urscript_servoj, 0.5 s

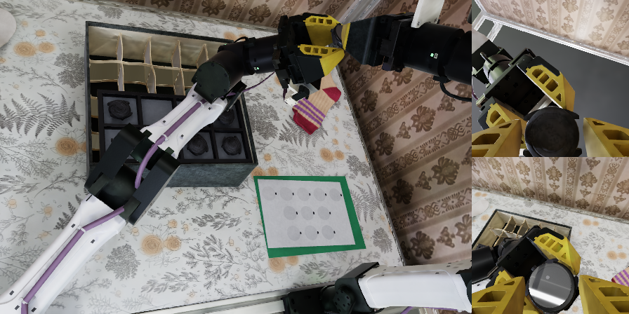R joints 18 81 110 -65 -3 1, 343 -183 420, 75 29 -59, 33 -94 -4, 37. L joints -43 169 157 86 42 117, 352 -177 382, -30 -63 72, 91 -41 3, 40. Camera 2 197 723, 39 -41 -82, -18 -91 38
servoj([0.3164, 1.4214, 1.9218, -1.1263, -0.0449, 0.0138]) # right
rq_move(153) # right
servoj([-0.7523, 2.9474, 2.7397, 1.4992, 0.7253, 2.0351]) # left
rq_move(146) # left

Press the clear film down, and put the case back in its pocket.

servoj([0.3163, 1.4165, 1.9109, -1.1122, -0.0398, 0.0210]) # right
rq_move(152) # right
servoj([-0.7530, 2.9249, 2.6932, 1.5160, 0.7231, 2.0373]) # left
rq_move(183) # left
